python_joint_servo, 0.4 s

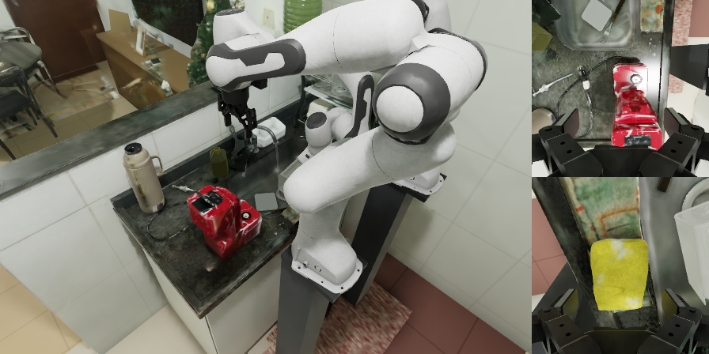R joints 42 22 1 -157 -33 164 -45, 210 -60 87, -6 -26 -96, 97 -24 0, 85. L joints 1 -41 1 -154 1 113 46, 326 281 441, 0 1 -100, -100 0 0, 85. Camera -295 760 1007, 52 -49 -70, -69 -72 0
right.servo_j([0.741, 0.384, 0.011, -2.747, -0.570, 2.857, -0.786])
right.gripper.move(0.085)
left.servo_j([0.018, -0.722, 0.009, -2.691, 0.017, 1.966, 0.800])
left.gripper.move(0.085)

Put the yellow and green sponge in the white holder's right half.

right.servo_j([0.835, 0.594, -0.106, -2.676, -0.662, 2.995, -0.691])
